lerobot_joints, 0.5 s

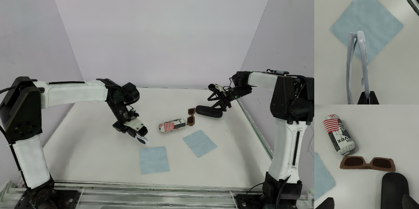R joints -1 123 100 -58 -48 -79, 445 -283 127, 11 74 -66, 99 -15 0, 77. L joints -42 105 83 -59 20 85, 238 111 118, -13 -33 -94, -78 61 -11, 3. Camera -182 4 656, 76 1 -65, 2 -100 1
{"right_j1.pos": -1.0, "right_j2.pos": 123.1, "right_j3.pos": 100.1, "right_j4.pos": -58.4, "right_j5.pos": -47.9, "right_j6.pos": -78.7, "right_grip.pos": 81, "left_j1.pos": -41.7, "left_j2.pos": 105.4, "left_j3.pos": 82.7, "left_j4.pos": -59.5, "left_j5.pos": 20.0, "left_j6.pos": 85.4, "left_grip.pos": 3}

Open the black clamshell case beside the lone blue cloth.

{"right_j1.pos": -7.3, "right_j2.pos": 134.5, "right_j3.pos": 110.2, "right_j4.pos": -56.2, "right_j5.pos": -38.4, "right_j6.pos": -77.7, "right_grip.pos": 82, "left_j1.pos": -38.3, "left_j2.pos": 116.9, "left_j3.pos": 83.4, "left_j4.pos": -72.6, "left_j5.pos": 15.9, "left_j6.pos": 75.7, "left_grip.pos": 0}
